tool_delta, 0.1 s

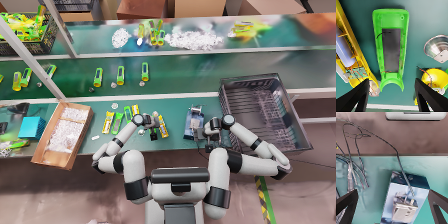R 204 1120 439, 1 100 0, -100 0 -4, 89. L -117 1232 582, -7 96 26, -98 -1 -21, 56. Camera 1303, -1 87 48, 100 1 0

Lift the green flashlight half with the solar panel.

R500500500500500500499 L496500511500500500501
